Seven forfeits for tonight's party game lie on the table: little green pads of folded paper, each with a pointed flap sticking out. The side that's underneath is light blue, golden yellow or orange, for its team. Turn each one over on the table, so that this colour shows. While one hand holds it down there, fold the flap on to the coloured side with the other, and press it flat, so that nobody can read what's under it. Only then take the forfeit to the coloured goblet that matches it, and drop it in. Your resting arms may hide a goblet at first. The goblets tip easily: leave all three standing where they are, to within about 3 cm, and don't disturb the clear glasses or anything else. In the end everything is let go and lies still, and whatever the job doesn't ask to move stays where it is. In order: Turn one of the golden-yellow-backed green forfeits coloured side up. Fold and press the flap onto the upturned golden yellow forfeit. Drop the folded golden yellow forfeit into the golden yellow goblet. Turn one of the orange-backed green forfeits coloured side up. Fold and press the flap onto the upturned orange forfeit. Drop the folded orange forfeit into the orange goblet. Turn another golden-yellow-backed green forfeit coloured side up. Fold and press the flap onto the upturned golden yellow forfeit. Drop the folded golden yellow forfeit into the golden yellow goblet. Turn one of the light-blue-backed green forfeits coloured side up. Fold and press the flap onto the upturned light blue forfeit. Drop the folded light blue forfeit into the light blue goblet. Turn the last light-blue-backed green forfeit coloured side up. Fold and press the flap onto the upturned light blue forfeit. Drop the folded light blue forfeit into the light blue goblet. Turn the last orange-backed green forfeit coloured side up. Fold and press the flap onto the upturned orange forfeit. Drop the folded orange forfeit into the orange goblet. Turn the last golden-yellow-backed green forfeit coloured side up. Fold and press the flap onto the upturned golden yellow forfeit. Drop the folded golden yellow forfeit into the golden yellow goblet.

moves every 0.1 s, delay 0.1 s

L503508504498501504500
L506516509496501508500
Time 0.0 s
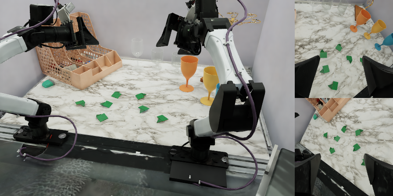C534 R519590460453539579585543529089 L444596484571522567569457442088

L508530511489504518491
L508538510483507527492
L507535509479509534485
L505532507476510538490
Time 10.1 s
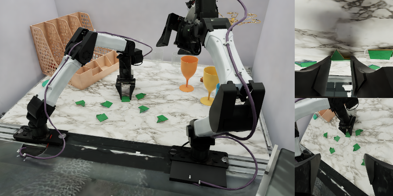C534 R519590460453539579585543529089 L474672497501598480600500505039

hold
L499489499500500502500
L498479496499501504500
L511468503510508503500
L527458512520516499500
L542458517533526493500
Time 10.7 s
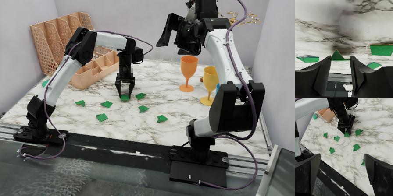C534 R519590460453539579585543529089 L474668497497598483600503502039

L549459518541534488500
L547460516544537484500
L547458519546538480500
L548458521545538475500
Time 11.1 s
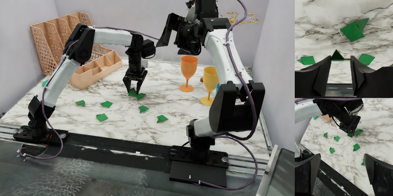C534 R519590460453539579585543529089 L484661496500600508597501476039

L550460520544538472500
L550461516542539468500
L552458513541540465500
L552455510539541461500
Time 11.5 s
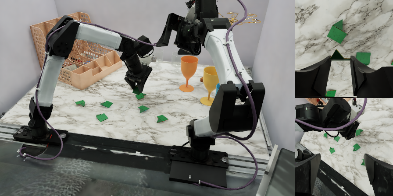C534 R519590460453539579585543529089 L490656494530588537580498440039

L555449506537542457500
L553447501534544454500
L550446497532545451500
L544448495529545450500
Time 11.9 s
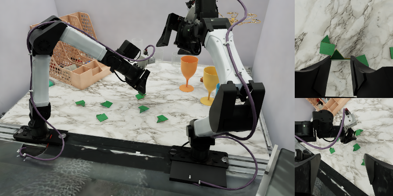C534 R519590460453539579585543529089 L496655490566566537552496415039

L537449496527543450500
L532456498522540452500
L528470496518537457500
L526492498513530467500
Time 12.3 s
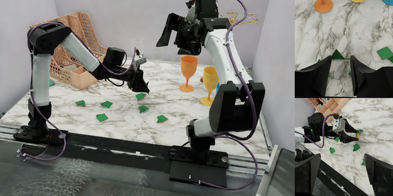C534 R519590460453539579585543529089 L502652490593531518521495402039

L525506499509523474500
L525508500507514482500
L527505504507508487500
L519495506508505489500
